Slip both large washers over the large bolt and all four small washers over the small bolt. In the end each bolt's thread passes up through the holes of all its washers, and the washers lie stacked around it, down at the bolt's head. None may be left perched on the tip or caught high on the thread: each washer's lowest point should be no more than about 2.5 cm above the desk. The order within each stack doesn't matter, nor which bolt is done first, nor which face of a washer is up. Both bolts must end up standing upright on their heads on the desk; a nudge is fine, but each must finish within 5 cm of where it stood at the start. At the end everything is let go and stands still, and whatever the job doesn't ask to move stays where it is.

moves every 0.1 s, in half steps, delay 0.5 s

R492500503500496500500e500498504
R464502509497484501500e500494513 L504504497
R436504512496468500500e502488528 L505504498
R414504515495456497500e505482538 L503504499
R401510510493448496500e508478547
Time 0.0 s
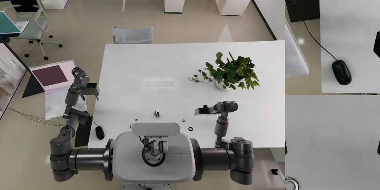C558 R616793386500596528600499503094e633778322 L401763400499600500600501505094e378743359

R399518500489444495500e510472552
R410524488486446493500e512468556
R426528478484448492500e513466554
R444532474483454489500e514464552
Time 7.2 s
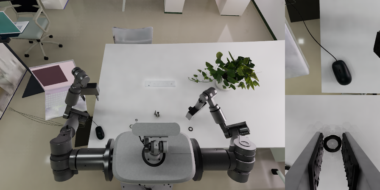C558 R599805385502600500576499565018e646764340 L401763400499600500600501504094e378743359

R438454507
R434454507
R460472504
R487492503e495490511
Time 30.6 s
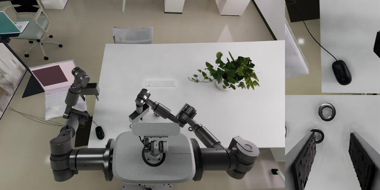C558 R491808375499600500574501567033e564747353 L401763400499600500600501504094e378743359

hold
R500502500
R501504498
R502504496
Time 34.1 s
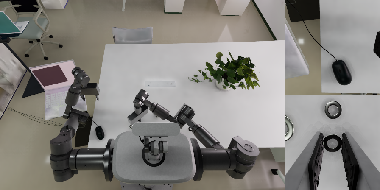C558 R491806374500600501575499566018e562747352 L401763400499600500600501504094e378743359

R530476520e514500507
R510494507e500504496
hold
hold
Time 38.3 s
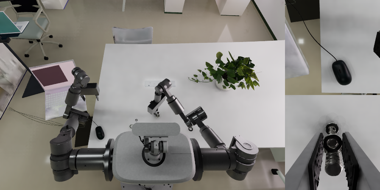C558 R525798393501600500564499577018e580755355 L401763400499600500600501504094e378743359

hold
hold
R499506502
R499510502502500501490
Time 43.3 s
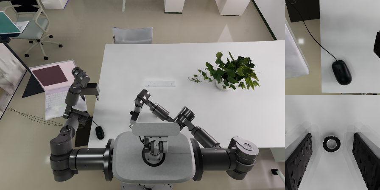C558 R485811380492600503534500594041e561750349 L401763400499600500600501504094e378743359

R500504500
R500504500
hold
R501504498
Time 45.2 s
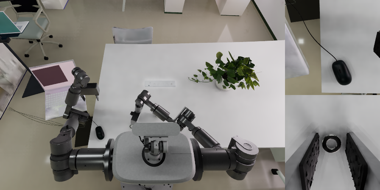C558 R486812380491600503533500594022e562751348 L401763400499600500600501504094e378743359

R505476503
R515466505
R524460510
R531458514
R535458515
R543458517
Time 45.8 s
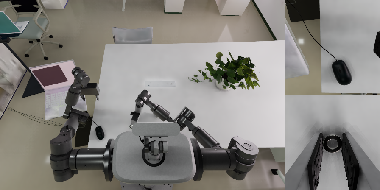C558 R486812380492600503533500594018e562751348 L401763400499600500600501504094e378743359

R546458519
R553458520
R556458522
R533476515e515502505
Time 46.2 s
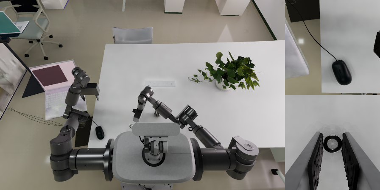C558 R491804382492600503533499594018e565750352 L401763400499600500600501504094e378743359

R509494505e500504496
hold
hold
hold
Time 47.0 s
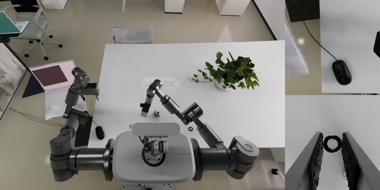C558 R505792387492600503534500594018e574749357 L401763400499600500600501504094e378743359

R518504505
hold
hold
hold
R501508498e502504496
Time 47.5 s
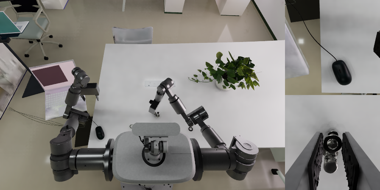C558 R523792395493600505549499587018e582754356 L401763400499600500600501504094e378743359

R504518497e506512492
R505520498e507512490
R503512499e504508496
hold
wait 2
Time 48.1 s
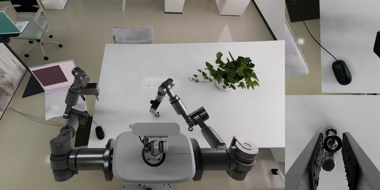C558 R524794394493600505549499587018e583756355 L401763400499600500600501504094e378743359

hold
R501502498
R503504499
R503504499
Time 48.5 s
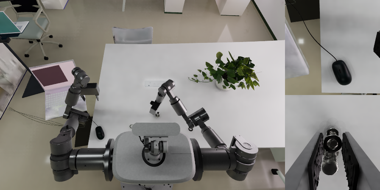C558 R524796394493600505549499587018e584757354 L401763400499600500600501504094e378743359

R502504501
R502504501
hold
R501504498
R501504498
R503504499
R503506499
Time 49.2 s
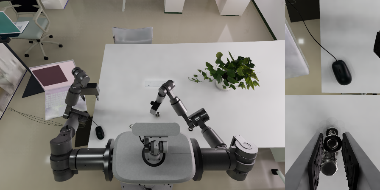C558 R525796394493600505549499587018e584757354 L401763400499600500600501504094e378743359

R500504500
R500504500
R501504498
R501504498
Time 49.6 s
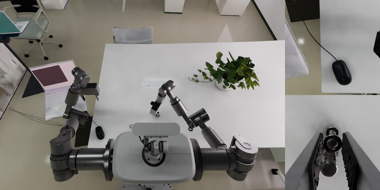C558 R525797394493600505550499587018e585758353 L401763400499600500600501504094e378743359

R503504499
hold
hold
hold
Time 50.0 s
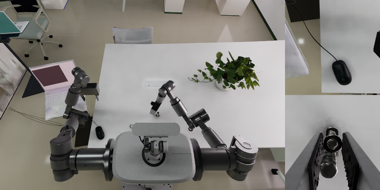C558 R525798394493600505549499587018e585758353 L401763400499600500600501504094e378743359

hold
hold
R499506502
R497510501
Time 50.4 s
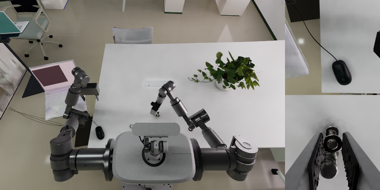C558 R525798393493600505549499587018e585759353 L401763400499600500600501504094e378743359

R498516499
R500522500
R502524501
R500524500
R500522500
R500522500
R500518500
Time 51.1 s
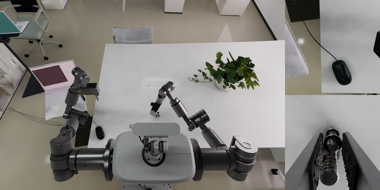C558 R525801394493600505549499587018e586760352 L401763400499600500600501504094e378743359

R501512498
R501506498500500500540
R500502500500500500540
R500500500500500500529
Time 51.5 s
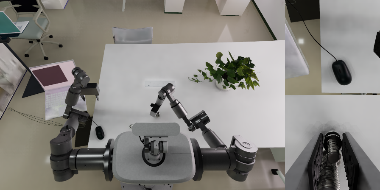C558 R525806394493600505549499587018e586761350 L401763400499600500600501504094e378743359

R500500500500500500505
hold
hold
hold
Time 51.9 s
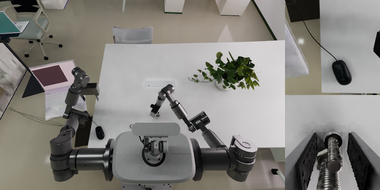C558 R525808393493600505549499587042e587762350 L401763400499600500600501504094e378743359

R500476500
R500452500
R499444502
R499444502
R512448495
R526450489
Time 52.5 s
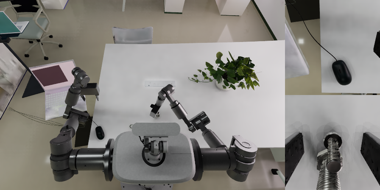C558 R525808393493600505549499587058e587762349 L401763400499600500600501504094e378743359

R523466489
R519480494
R517486493
R518486491
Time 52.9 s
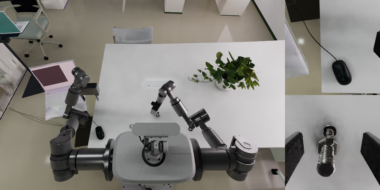C558 R526797394494600505549499587058e586758353 L401763400499600500600501504094e378743359

R510492494
hold
hold
hold
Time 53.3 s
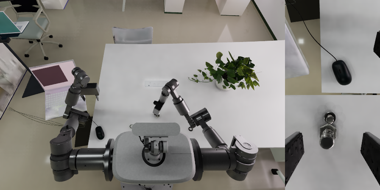C558 R530790391493600505549499587058e587757355 L401763400499600500600501504094e378743359

R513506500e513506497
R552524495497502501500e548524489
R601546482496504503500e597544473
R644562463497506501500e638558453
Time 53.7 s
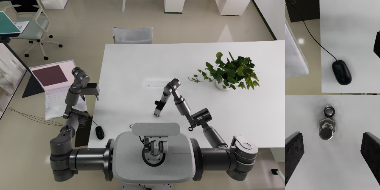C558 R532789391493600505549499587058e589758355 L401763400499600500600501504094e378743359

R673570442496504498500e662560432
R686568422496500494500e671550414
R680560405496498489500e666534403
R660546402495498488500e647516404
R625530413496496489500e615504419
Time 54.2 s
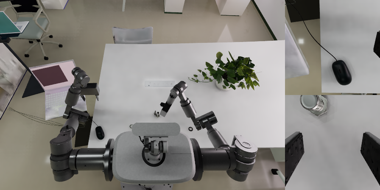C558 R546795388492600505551500586058e602763351 L401763400499600500600501504094e378743359

R576516442497496492500e569500448
R530506477e527500478
R506502496
hold
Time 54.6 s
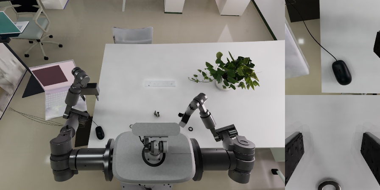C558 R582807371497600502551500586058e634772335 L401763400499600500600501504094e378743359

hold
hold
R500502500
R499504502
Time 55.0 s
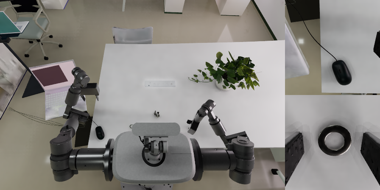C558 R596810361501600500549499587058e648772325 L401763400499600500600501504094e378743359

R501504503
R502504501
R500504500
R499506502
R500506500
R503504499
R502504501
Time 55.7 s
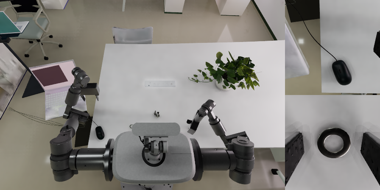C558 R596811362501600500549499587058e648772325 L401763400499600500600501504094e378743359

R500504500
R501504498
hold
R503504499
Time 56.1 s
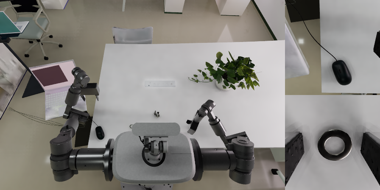C558 R596811362500600500549500587058e648772324 L401763400499600500600501504094e378743359

R503504499
R500500500
hold
R500500500
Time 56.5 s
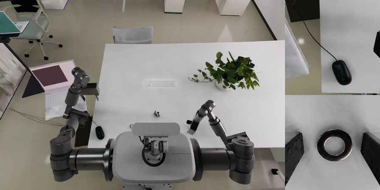C558 R596812362500600500549500587058e648773324 L401763400499600500600501504094e378743359

R500498500
R500496500
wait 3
R500500500500500500482
R500502500500500500482
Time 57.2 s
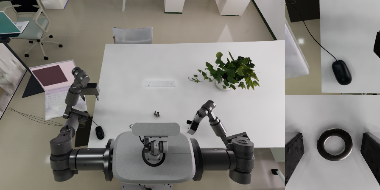C558 R596812361500600500549500587058e649773324 L401763400499600500600501504094e378743359

R500500500500500500460
R500500500500500500460
R500502500500500500465
R500500500500500500465
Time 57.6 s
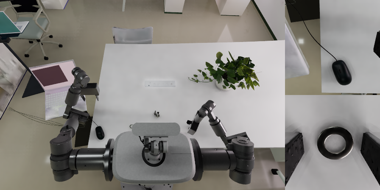C558 R596812361501600500549500587053e649773324 L401763400499600500600501504094e378743359

R500500500500500500465
R497488501
R495476502
R483464507
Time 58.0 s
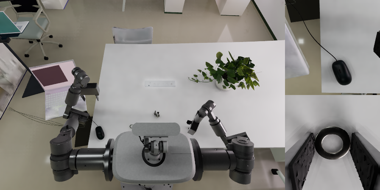C558 R596812361501600500549500587036e649773324 L401763400499600500600501504094e378743359

R474458511
R466456514
R461454516
R454454519e459476562
R451454522e460470565
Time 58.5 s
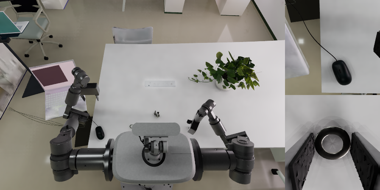C558 R596809362501600500549499587036e647772326 L401763400499600500600501504094e378743359

R447454525
R440454526
R463472515
R488492505e497488514
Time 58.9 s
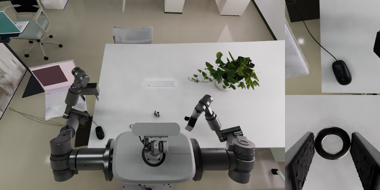C558 R589800365501600500549499587036e638770336 L401763400499600500600501504094e378743359

Re511492505
hold
hold
hold
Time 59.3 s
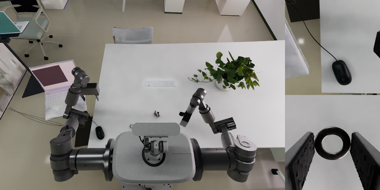C558 R579792369501600500549500587036e628765347 L401763400499600500600501504094e378743359

R485498508e488498505
R446498531500502504490e454496515
R399498557500504509490e414494524
R365498571499504506490e381486527
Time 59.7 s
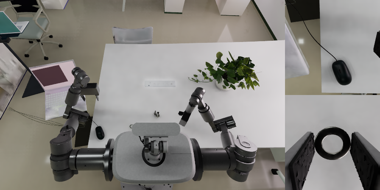C558 R577791370501600500549499587036e627763350 L401763400499600500600501504094e378743359

R348500569e359476525
R349500558e357470517
R367502540502496496490e371468506
R396504524501494494490e394470500
R436502512500496496490e434480498
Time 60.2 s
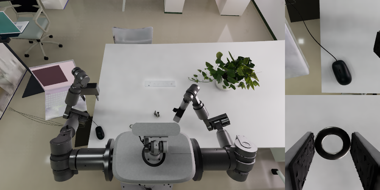C558 R567791376498600500550501586036e619763352 L401763400499600500600501504094e378743359

R473500504e474492498
R496500500
R500500500
hold
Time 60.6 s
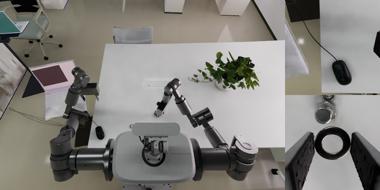C558 R537791388498600500551501586036e591757356 L401763400499600500600501504094e378743359

hold
R504504502e504504497
R508516502503500499490e508510493
R509520500e511512492
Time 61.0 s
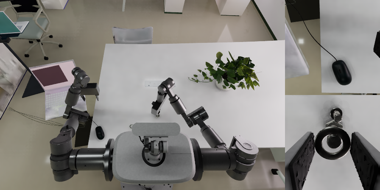C558 R529792390500600500549500587036e582755355 L401763400499600500600501504094e378743359

R504510500e504506496
hold
hold
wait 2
R501502498
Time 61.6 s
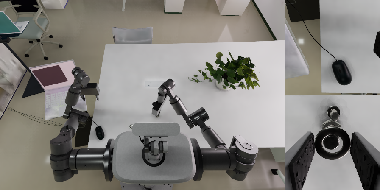C558 R530794390500600501549499587036e583756355 L401763400499600500600501504094e378743359

R501504498
R501506498
R499504497
R499504497
R499504497
R500504500
R500504500
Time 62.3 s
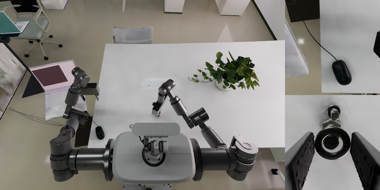C558 R530794390500600501549499587036e583757354 L401763400499600500600501504094e378743359

R501504498
R503506499
R503506499
hold
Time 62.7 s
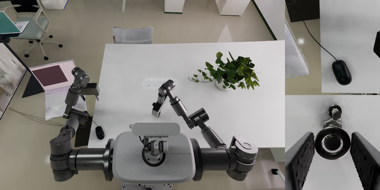C558 R530795389500600501549499587036e584757354 L401763400499600500600501504094e378743359

R501504498
R500504500
R500504500
R503504499
